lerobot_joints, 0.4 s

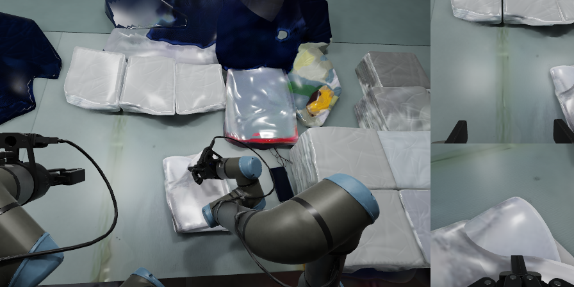R joints -64 -119 -127 12 117 -32, 530 -3 57, 28 65 -71, 91 -41 -1, 0. L joints -46 -55 -109 -85 72 40, 379 313 435, 48 0 -88, 0 -100 1, 87. Camera 142 7 1051, 45 -10 -89, -5 -99 9
{"right_j1.pos": -63.8, "right_j2.pos": -119.3, "right_j3.pos": -127.2, "right_j4.pos": 12.1, "right_j5.pos": 117.2, "right_j6.pos": -31.5, "right_grip.pos": 0, "left_j1.pos": -45.8, "left_j2.pos": -54.6, "left_j3.pos": -109.2, "left_j4.pos": -85.3, "left_j5.pos": 72.0, "left_j6.pos": 40.1, "left_grip.pos": 100}

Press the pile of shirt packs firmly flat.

{"right_j1.pos": -62.8, "right_j2.pos": -120.1, "right_j3.pos": -127.5, "right_j4.pos": 13.7, "right_j5.pos": 116.6, "right_j6.pos": -30.7, "right_grip.pos": 0, "left_j1.pos": -45.8, "left_j2.pos": -54.6, "left_j3.pos": -109.2, "left_j4.pos": -85.3, "left_j5.pos": 72.0, "left_j6.pos": 40.1, "left_grip.pos": 100}
